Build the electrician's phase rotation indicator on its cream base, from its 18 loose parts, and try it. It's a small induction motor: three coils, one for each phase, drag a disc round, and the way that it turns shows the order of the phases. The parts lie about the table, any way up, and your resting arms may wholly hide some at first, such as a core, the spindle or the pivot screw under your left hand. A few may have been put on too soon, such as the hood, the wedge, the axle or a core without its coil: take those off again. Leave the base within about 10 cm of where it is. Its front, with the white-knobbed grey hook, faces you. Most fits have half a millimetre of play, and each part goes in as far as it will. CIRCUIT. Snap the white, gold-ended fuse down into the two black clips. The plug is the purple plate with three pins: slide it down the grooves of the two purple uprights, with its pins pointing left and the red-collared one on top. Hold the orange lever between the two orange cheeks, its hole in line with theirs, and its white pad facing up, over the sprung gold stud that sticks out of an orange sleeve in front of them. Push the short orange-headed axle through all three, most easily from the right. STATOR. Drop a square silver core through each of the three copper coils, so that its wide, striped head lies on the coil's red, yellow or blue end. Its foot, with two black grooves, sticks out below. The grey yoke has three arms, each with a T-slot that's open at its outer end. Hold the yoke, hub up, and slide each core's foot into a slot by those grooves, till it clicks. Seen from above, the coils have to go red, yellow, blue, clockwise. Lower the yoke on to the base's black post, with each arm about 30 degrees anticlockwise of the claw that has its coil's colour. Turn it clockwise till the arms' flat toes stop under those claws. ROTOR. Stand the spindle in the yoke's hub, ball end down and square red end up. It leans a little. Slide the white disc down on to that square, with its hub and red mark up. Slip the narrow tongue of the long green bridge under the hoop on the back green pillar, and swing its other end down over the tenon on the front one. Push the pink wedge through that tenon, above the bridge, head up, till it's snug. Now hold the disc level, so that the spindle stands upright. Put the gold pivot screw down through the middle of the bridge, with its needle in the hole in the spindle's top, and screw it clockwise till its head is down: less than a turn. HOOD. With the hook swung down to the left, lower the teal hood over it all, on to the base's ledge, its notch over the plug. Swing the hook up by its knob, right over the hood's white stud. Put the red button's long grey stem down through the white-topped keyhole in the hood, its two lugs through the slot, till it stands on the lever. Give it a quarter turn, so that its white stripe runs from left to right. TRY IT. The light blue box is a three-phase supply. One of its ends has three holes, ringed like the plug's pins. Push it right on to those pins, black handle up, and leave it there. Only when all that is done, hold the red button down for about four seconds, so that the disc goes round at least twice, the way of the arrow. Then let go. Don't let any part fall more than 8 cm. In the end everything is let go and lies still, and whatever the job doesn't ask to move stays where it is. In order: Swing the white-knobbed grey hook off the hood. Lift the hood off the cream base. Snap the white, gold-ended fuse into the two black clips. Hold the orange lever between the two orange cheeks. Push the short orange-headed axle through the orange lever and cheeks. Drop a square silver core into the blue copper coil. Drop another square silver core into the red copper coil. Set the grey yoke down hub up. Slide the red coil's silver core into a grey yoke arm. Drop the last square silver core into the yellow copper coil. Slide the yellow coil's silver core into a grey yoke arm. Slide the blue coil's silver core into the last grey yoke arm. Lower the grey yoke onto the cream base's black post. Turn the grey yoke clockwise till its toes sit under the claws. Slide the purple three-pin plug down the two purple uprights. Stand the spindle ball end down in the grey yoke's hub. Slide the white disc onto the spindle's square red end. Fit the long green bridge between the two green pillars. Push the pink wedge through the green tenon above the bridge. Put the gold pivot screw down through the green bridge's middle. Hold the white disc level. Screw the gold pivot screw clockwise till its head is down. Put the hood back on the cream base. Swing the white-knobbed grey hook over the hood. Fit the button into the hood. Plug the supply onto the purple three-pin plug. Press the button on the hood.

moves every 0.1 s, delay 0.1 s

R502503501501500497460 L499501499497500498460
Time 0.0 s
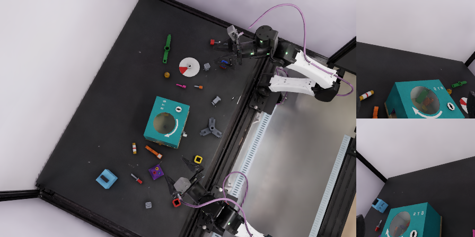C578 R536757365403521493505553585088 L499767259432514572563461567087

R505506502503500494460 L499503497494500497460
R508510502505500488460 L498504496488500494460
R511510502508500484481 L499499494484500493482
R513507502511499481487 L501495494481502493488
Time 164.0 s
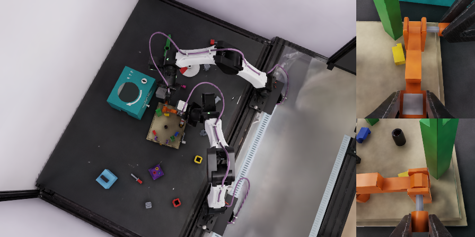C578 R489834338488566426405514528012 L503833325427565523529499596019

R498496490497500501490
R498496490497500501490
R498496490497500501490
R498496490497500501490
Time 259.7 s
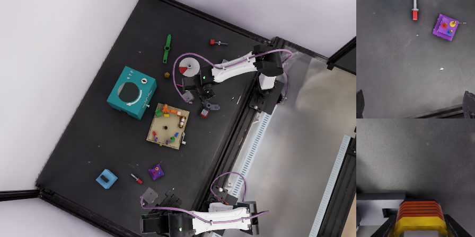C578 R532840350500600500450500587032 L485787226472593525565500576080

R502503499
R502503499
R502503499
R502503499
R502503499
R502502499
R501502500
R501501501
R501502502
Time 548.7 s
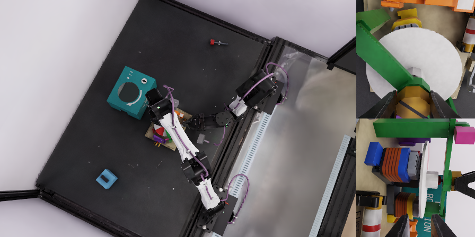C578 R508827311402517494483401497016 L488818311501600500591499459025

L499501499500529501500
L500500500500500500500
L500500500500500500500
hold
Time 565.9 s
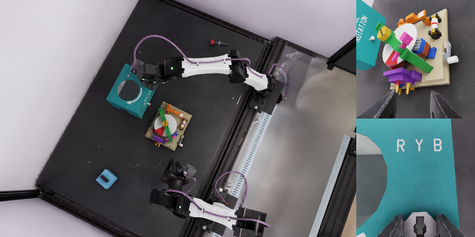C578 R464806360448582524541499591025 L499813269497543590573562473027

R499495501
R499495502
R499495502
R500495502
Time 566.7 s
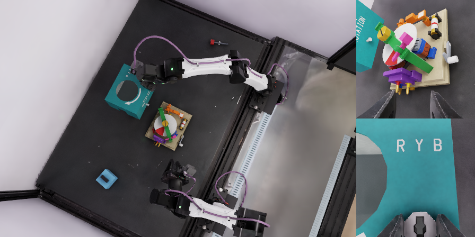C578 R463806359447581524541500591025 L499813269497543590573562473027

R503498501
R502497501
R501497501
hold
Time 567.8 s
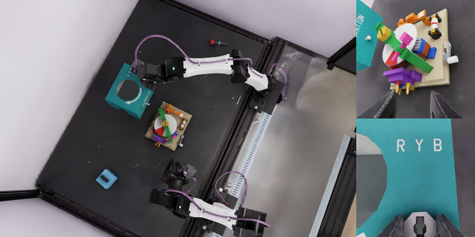C578 R465803359446581525541500591025 L499813269497543590573562473027

R532455492
R535453487500501499490
R537462478
R538473470
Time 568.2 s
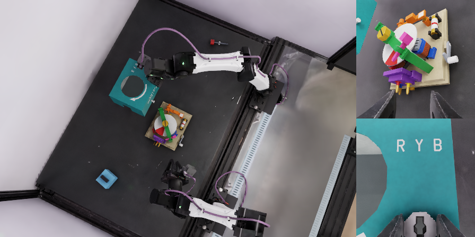C578 R473790358445580525542500591025 L499813269497543590573562473027

R530487474500500497490
R530502472500501495490
R530514472501502493490
R525520478501502492490
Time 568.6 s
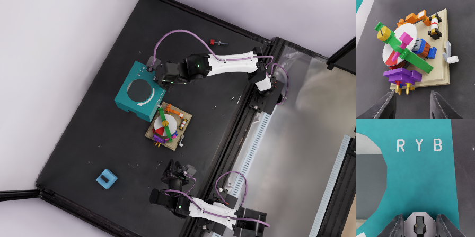C578 R482780348442578524542503591025 L499813269497543590573562473027

R527516473501502493490
R528510471501502496490
R525508478501503497490
R529507475502502497490
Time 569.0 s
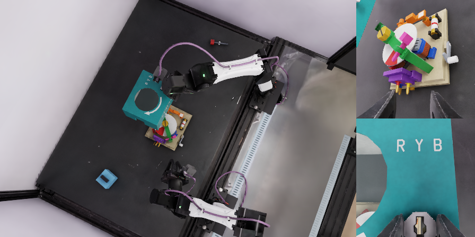C578 R490783339445580523541502591025 L499813269497543590573562473027

R527507475502503497490
R524510480503503496490
R523511480503503496490
R521513485503503495490
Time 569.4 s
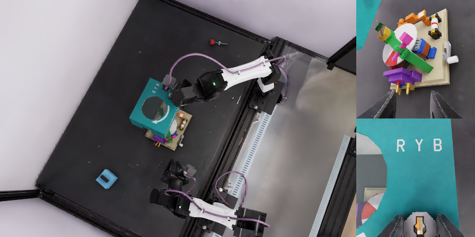C578 R496781331443579522541504591025 L499813269497543590573562473027

R520513489503503495490
R518512491504503495490
R515511493504503496490
R512510496504502496490
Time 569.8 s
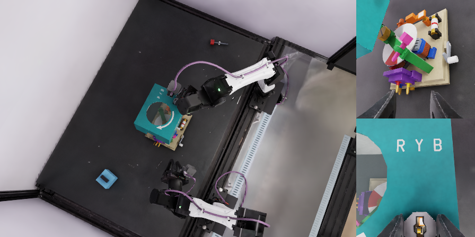C578 R501782326444580522542505591025 L499813269497543590573562473027

R510513498504502495490
R510514500505502495490
R510516499505502495490
R511517498505501495490
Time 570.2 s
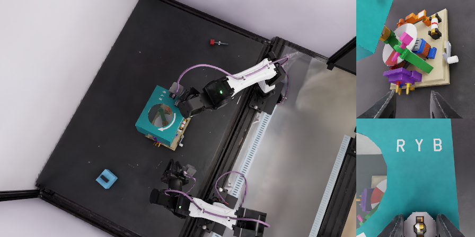C578 R503783325444580522543505590025 L499813269497543590573562473027

R509516497505501496490
R507512499505501496490
R504509501505501497490
R502508502505501497490
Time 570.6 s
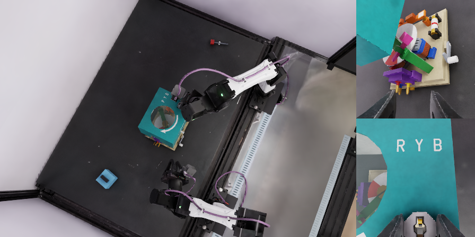C578 R505785323446581523544504590025 L499813269497543590573562473027

R502508502505501497490
R502508502505501497490
R502508502504501497490
R502508502504500497490
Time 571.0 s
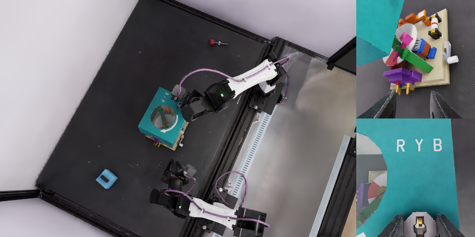C578 R505785324445580524544504590025 L499813269497543590573562473027

R502508501504500497490
R501508501503500497490
R501508500502500497490
R499508500
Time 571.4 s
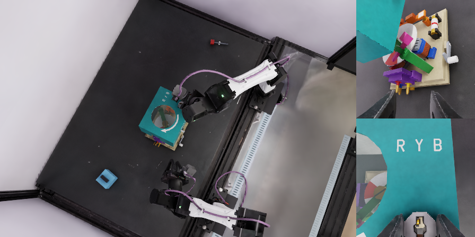C578 R506785324446580526544501590025 L499813269497543590573562473027

R499507500
R498506500
R499503500
hold
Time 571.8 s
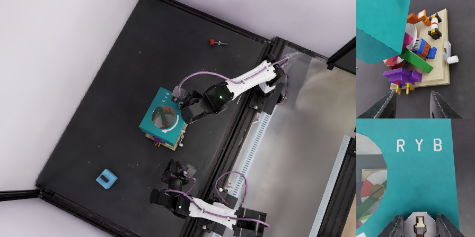C578 R505786324448581527544499590025 L499813269497543590573562473027

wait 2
R500507500
R500514500
R500520499
R499519498
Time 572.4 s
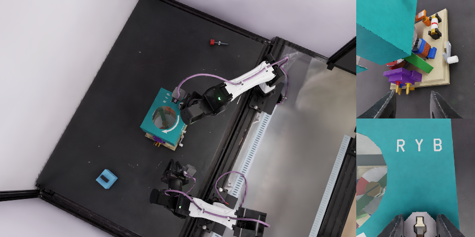C578 R506791324450582528544496590025 L499813269497543590573562473027

R496512496497500505490
R496507496497500506490
R496499496497500507490
R499499497497499505490
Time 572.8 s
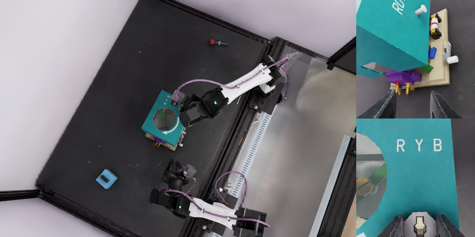C578 R506799324450582529545496589025 L499813269497543590573562473027

R500500498498499504490
R500498497498499504490
R500495498498499504490
R500495498498499504490
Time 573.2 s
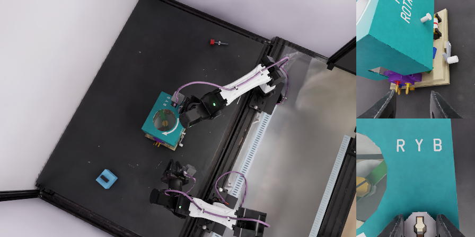C578 R506802324451582529545496589025 L499813269497543590573562473027

R500496498498499504490
R500495498498499504490
R500492498498499504490
R500489498498499505490
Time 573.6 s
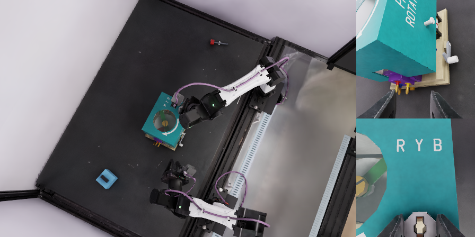C578 R506804324451582529545496589025 L499813269497543590573562473027

R500488498498499504490
R500488498498499505490
R501488498498499504490
R500489498498499504490
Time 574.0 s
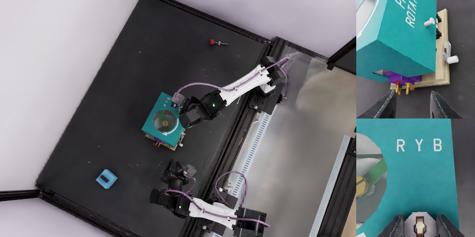C578 R506804324450582528545497589025 L499813269497543590573562473027

R499492498
R498498499
R499502499
R499503500
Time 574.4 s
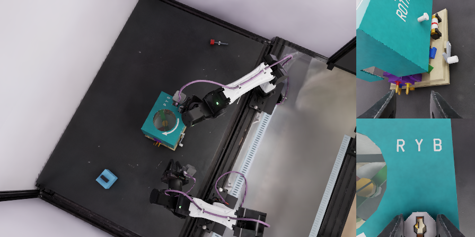C578 R506801324447580526545500589025 L499813269497543590573562473027

R500503500
R500503500
R500503500
R500503500
R500502500
R500502500
R500502500
R500502500
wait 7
R500503500
R500505500
R499507499
R499507499
R498507499
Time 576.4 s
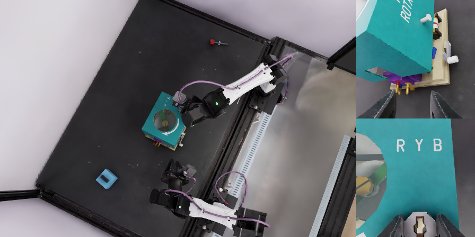C578 R506802324447581527545499589025 L499813269497543590573562473027

R498507499
R498508499
R498509499
R498507499
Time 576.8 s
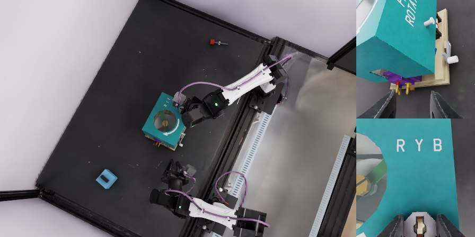C578 R506805324447581527545499589025 L499813269497543590573562473027

R498507499
R497507500
R497506500
R497507500
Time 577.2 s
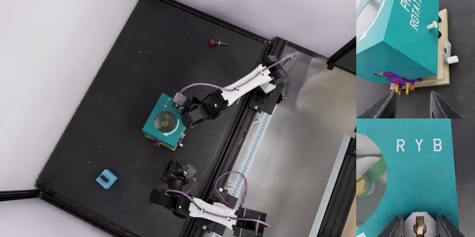C578 R506807324447581527545499590025 L499813269497543590573562473027

R497507500
R498507500
R498508500
R497508500
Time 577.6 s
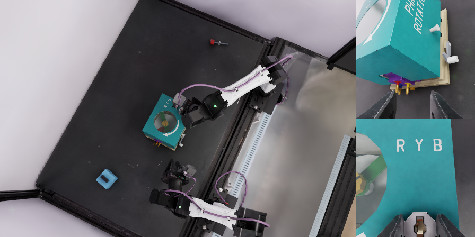C578 R506809324447581527544499590025 L499813269497543590573562473027

R497507500
R497507500
R498507500
R498507500
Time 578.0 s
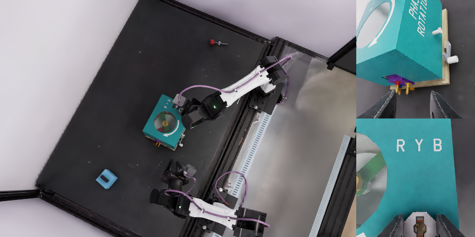C578 R506811324447581527544499590025 L499813269497543590573562473027

R498507500
R498506500
R498506500
R498506500
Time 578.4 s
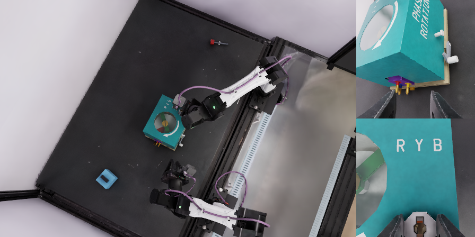C578 R506813324447581527544499590025 L499813269497543590573562473027

R498506500
R498506500
R498506500
R498505500
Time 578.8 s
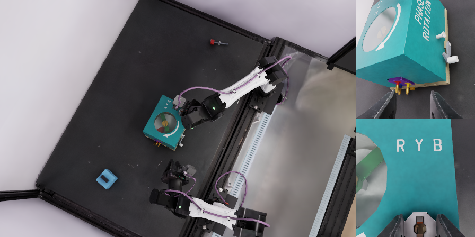C578 R506814324447581527544500590025 L499813269497543590573562473027

R498504500
R499503500
R499502500
hold
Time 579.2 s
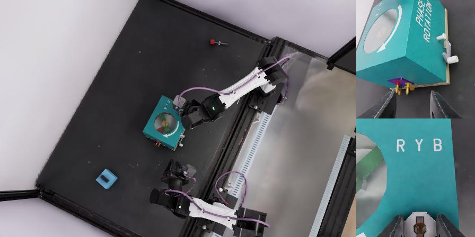C578 R506815324447580527544500590025 L499813269497543590573562473027

R499502501
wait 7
R500500500500500500514
R500500500500500500510
R500491499500500500509 L493496498501498499500
R504484502 L486493496502496499500
R506471502501500497500 L473487492504491499500
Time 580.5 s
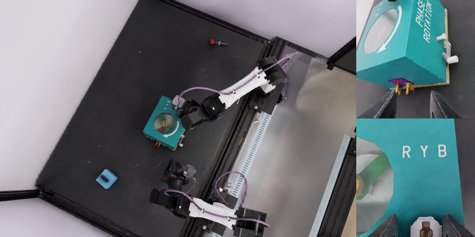C578 R504814323445579526545502590035 L498813268497543590574562473027

R507457502502500497500 L463479491506487499500
R508449503502501497500 L462476492507488500500
R512448506503501496500 L467476495507490501500
R516451507503502495500 L471478496506493501500
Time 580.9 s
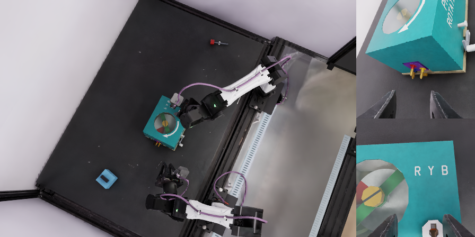C578 R502802322442577525545505589035 L490811265487542590578561483027

R518454508504502494500 L480483498505495501500
R519456508504502494500 L486485499504498502500
R519458507504502493500 L492489500503499502500
R519474507504502492500 L493490500503500502500
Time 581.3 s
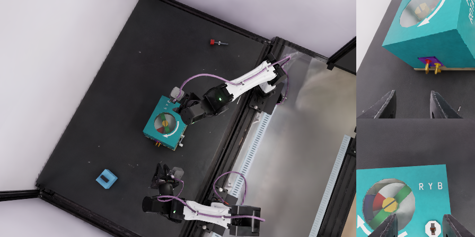C578 R501785322439575525546507589035 L485808264483539590579560489027

R523474508504502492500 L493490500503500502500
R528473510504502492500 L493490500502500502500
R527473508504501493500 L495491500502500502500
R534475512503502494500 L497494500
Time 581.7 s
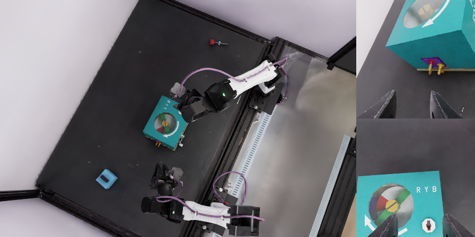C578 R502774323439575527547507588035 L484806264482538591578562490027

R542484516503502494500
R544492517503502494500
R545490518502502496500
R544489510501502498500
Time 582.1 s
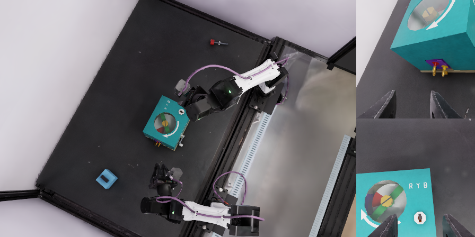C578 R509772326442576530549504587035 L484806264482537591578562490027

R541491502
R533496484501502498500
R527499472502503497500
R521500477502503497500
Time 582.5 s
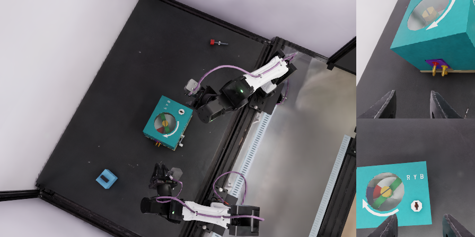C578 R516769321439574528548506587035 L484806264482537591578562490027

R513499476501505499500
R511500479500506500500
R508496478498506503500
R508496477498504503500
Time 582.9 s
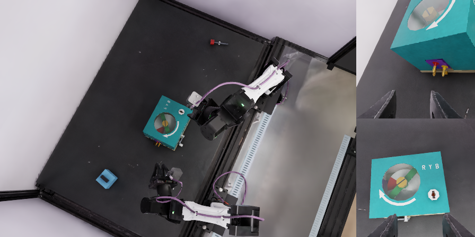C578 R515770311438573528550509586035 L484806264482537591578562490027

R508497478497504503500
R505496477495505505500
R505498476494504505500
R505500476494504505500
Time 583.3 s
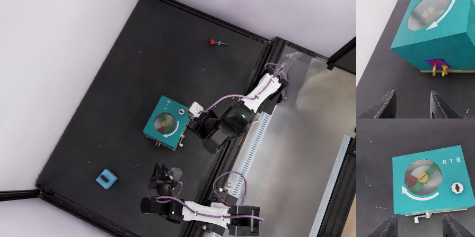C578 R514770300434570525551518584035 L484806264482537591578562490027

R504500479494504505500
R502499481494504505500
R503499485495503504500
R503499488495503504500
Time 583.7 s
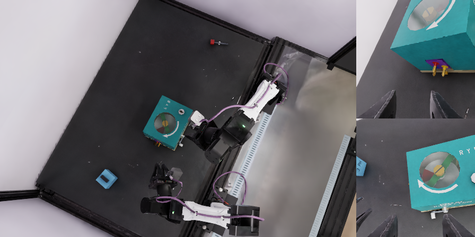C578 R513772292431568523552525582035 L484806264482537591578562490027

R503500489496502503500
R504502489497502503500
R504509489
R504515489501502499500
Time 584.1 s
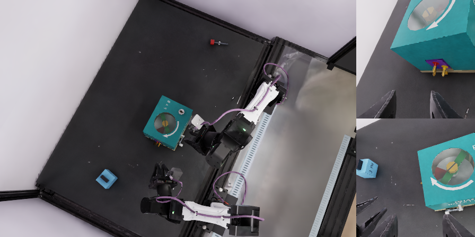C578 R512772287427565519551534579035 L484806264482537591578562490027

R505520492504502497500
R505521495505502496500
R507518499506502495500
R508515502506501495500
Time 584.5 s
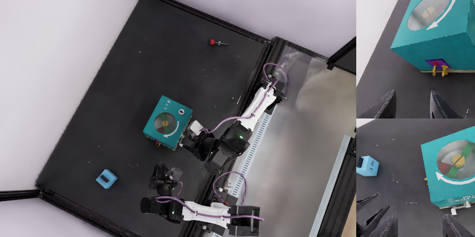C578 R511777284428566521552533578035 L484806264482537591578562490027

R509520504509502493500
R510526506512502491500
R511534507515502490500
R512538508517502489500
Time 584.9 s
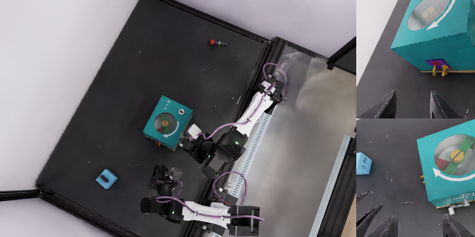C578 R510784282430567525555528579035 L484806264482537591578562490027

R513536509516502489500
R514536511517502489500
R514541511514502492500
R513545512511503494500
